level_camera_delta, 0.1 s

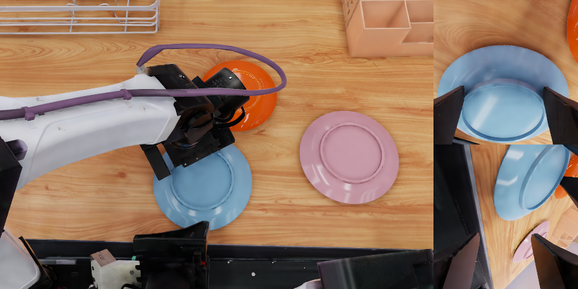R -36 642 69, 2 75 66, 0 -66 75, 61. L -56 667 227, -15 95 27, 88 0 47, 84. Camera 698, -1 94 35, 100 1 0

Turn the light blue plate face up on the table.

R500500500500500500499 L504504493498504500500
